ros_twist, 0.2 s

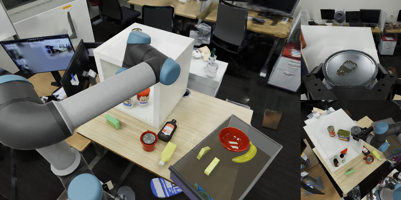R 582 2 439, 95 3 -31, 4 -100 0, 83. Camera -135 -339 975, 62 32 -71, 46 -89 0

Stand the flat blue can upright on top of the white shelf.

twist: {linear: {x: 0.001, y: 0.003, z: -0.012}, angular: {x: 0.00, y: 0.00, z: 0.00}}
gripper: {position: 0.043}
